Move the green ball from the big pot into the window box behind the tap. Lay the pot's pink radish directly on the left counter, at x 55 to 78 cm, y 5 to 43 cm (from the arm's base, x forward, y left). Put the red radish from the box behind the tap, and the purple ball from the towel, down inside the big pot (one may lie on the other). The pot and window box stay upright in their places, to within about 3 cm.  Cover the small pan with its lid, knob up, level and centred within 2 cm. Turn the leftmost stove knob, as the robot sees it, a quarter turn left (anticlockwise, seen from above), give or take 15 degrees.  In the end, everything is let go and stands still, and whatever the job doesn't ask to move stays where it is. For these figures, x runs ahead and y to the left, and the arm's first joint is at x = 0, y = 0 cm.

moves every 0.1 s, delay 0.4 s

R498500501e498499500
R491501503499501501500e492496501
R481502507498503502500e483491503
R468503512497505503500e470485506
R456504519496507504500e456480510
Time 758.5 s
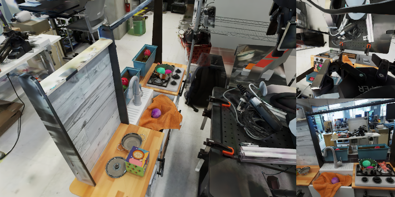C541 R589549363520596519477524406088e694473336

R443506527494510504500e442476515
R433511535494512505500e430474521
R425517545493515505500e418475528
R420525555493517505500e410479535
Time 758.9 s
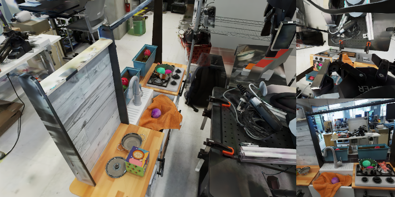C541 R584550365518597518475522406088e690471337

R417534567493519505500e403485543
R417543578494521506500e400494550
R420554589495522506500e399504557
R427564600496523506500e401514564
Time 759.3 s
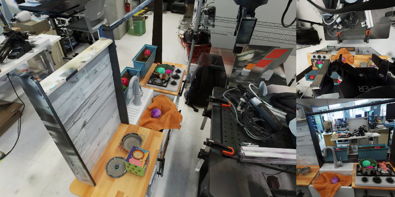C541 R567553375512599511465515408088e675466341

R448549574497517503500e427515548
R455555580499518503500e430523551
R460563588500520504500e434532555
R465576604501523506500e434542564
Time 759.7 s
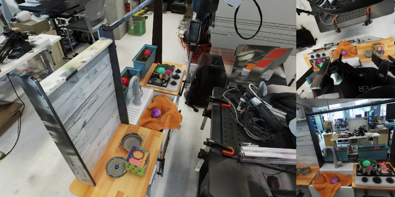C541 R546566397505600504446506416088e651463353

R476561580501517504500e450535551
R484571584501517503500e452544554
R491577586502518503500e456551555
R500587596504520504500e458560559
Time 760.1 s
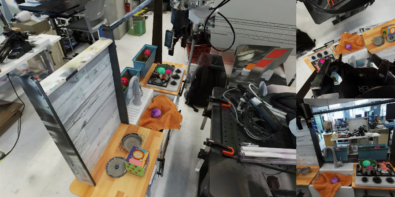C541 R535584423500600502432502427088e631469368

R512596600505521503500e462568561
R509572572504515502500e473554545
R512571566504514501500e478555542
R515566561504513501500e483555537
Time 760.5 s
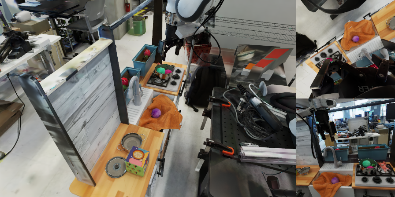C541 R533605448497600504420500440088e618480384

R521567561505513501500e486556536
R527568559505512501500e490556534
R526562550505510501500e493552530
R519549539504508501500e495543523
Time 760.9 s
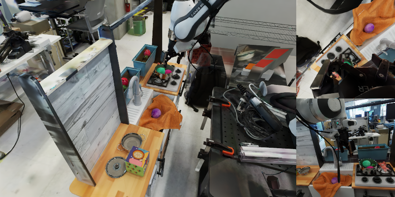C541 R540629471496600508411500454088e610496398

R509532527503506501500e496531515
R500516517502504501500e497519507
R495505510502503501500
R494500507
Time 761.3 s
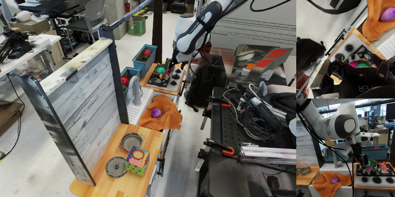C541 R550648486497599513407502463088e608509407

R496500505
R497501504
R497501503
R498501503
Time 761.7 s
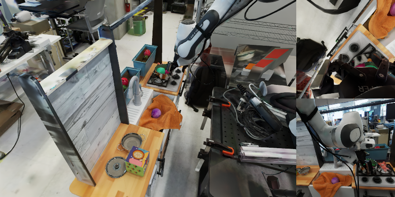C541 R552654490497599514406502466088e607515410

R498502503
R499502502
hold
hold
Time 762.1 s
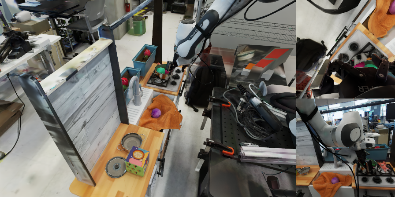C541 R551654490496599515406501467088e607515410

hold
hold
hold
hold
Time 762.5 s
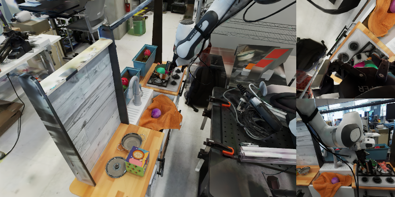C541 R551655491497599516405502468088e607516410

R500505500500500500460
R500511500500500500460
R499517501499500500460
R499521502500500500460
R498523503500500500468
R497523504500500500478
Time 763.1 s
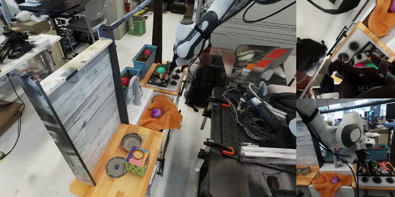C541 R551655491497599515405502468080e606516410

R497522504500500500488
R497519504
R497516504
R498513504
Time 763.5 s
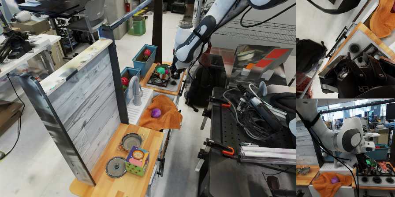C541 R551660491497599515405502468039e606520411

R498511504
R498508504
R499507503
R499506503
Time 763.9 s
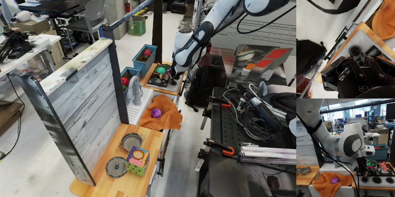C541 R551666491497599515405502468032e605525412

R499506503
R499506503
R500505503
R500503502
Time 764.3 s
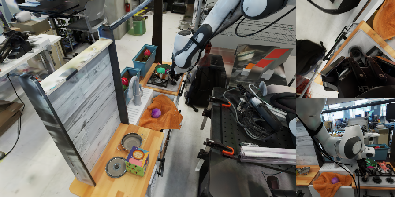C541 R550668492497599515405502468032e604528413

R500502502500500501494
R500501502500500501494
R500501502500500501490
R501501501499500500494
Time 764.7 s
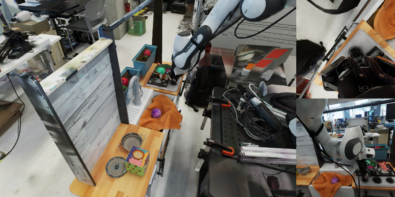C541 R550670492497599515405502468032e604529413

R501501501499500500490
R500501500499500500494
R500500499499500500489
R501501499499500500494
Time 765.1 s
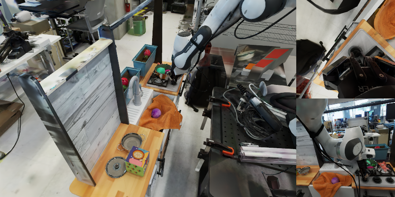C541 R550670492497599515405502468023e604529413

R501500499499500500486
R501500498499500500491
R501500498499500500491
R501500498499500500491
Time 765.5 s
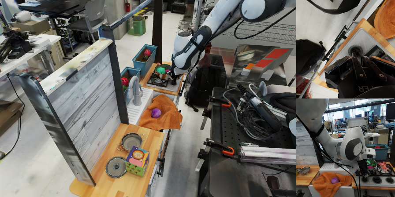C541 R550670493497599515405502468011e604530413

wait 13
R501500498499496500491
R501501498499492500491
R501501498499485500491
R500501498500479500491
R500501498500475500491
R500501498500473500491
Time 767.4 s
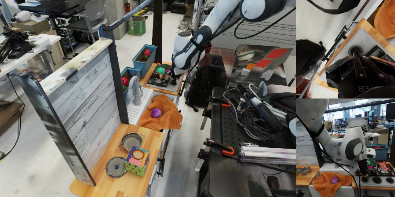C541 R550670493496599515405502467008e605530414

R501501498501472500491
R501501498501472500491
R501501498501472500491
R501501498501472501491
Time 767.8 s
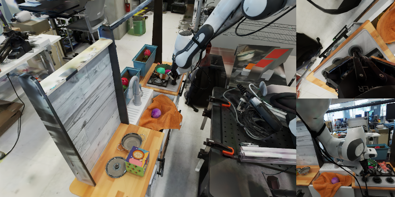C541 R550670493494599513412501452008e608530416

R501501498501472501491
R501501498501472500491
R501501498501472500491
R501500498501472500491
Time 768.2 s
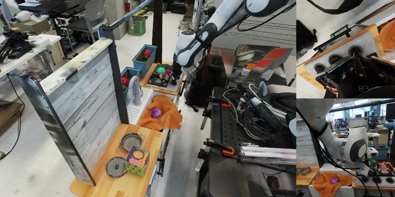C541 R550670493491599511427501431008e612530419

R501500498501471500491
R501499499501471499491
R501499499500475499491
R501499499500479498491
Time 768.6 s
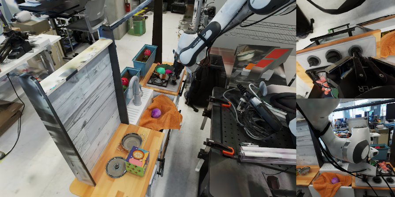C541 R550670493487599508449500414008e617530423

R501499499500485498491
R501499499500490498491
R502498499500493498491
R502497499500495498491
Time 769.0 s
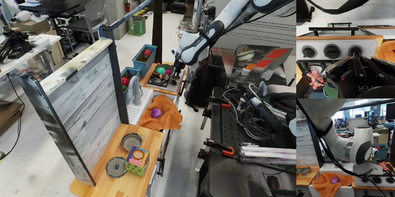C541 R550670493484599506468501405008e621531425

R502497499500495498514
R502496498500496498508
R502495498500496498508
R501494497500496498500
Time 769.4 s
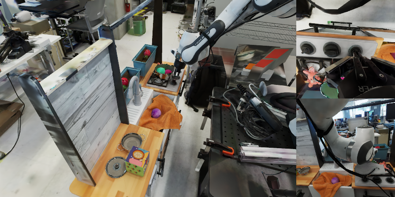C541 R550670493484599505475500403008e623532425

R500494496500495498500
R500494495500495498500
R500494495500495498500
R500495495500496498500
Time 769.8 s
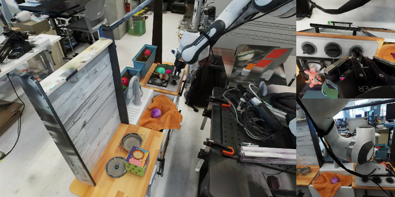C541 R551670494484599505475501403016e623532426

R500495495500496498500
R500495495500496498500
R501495495500496498500
R501495496500497498500
R502496496
R502498497
R502499496
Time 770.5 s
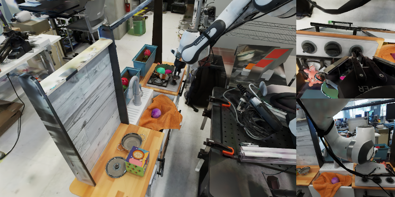C541 R550669493484599505477501403016e623532426

R502500497
R501500498
hold
hold
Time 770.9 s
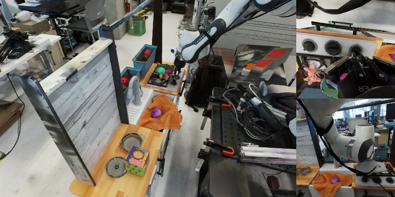C541 R550668493485599505479501402016e623531425

hold
R506494498
R511488495
R512474495501498500500
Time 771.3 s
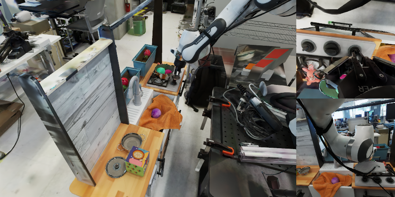C541 R551668492485599504479501402016e623530425

R512463496503495500500
R507445498505490500500
R503432497506486500500
R489440504506484501540
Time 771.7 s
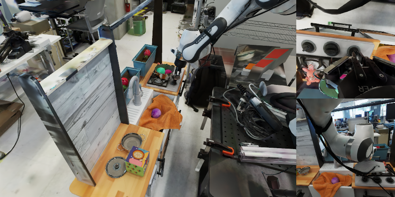C541 R552667491486599504480501402016e624528425

R479453509505484500540
R471469515504485499540
R464486520504486499540
R461497525503488500533
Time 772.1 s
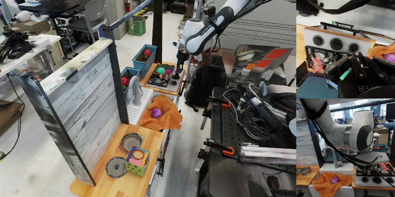C541 R553650493486599508491507401019e626516423

R461504527503490500524
R463509527502492501514
R470512524502494501500
R474511522502496502500
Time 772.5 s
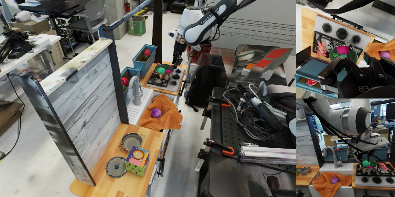C541 R547640495486599510504511401053e626512421

R477510520501496502500
R479509518501497501500
R481508516
R481507515501498501500
